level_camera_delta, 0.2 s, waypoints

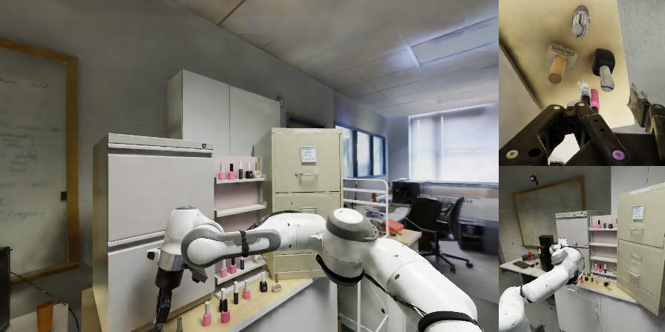R -275 467 594, -22 97 -9, 39 1 -92, 47. Camera 573, 0 -1 100, 100 1 0

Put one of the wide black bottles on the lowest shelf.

R499504498499500500499
